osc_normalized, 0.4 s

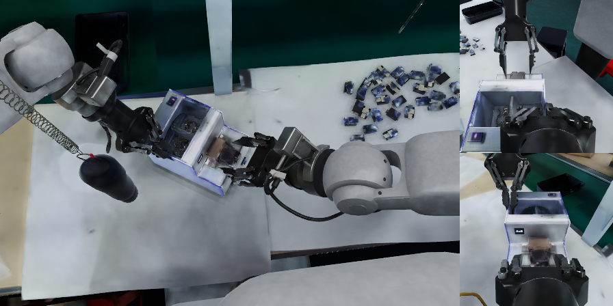R 344 -3 106, 39 58 -72, 83 -56 -1, 58. L 345 103 127, -38 -55 -75, -83 56 1, 5. Camera 121 23 879, 28 -3 -96, -12 -99 0

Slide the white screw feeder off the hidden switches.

[0.007, 0.004, -0.014, 0.003, 0.000, 0.002, 0.63, 0.000, 0.000, 0.000, 0.000, 0.000, 0.000, 1.00]
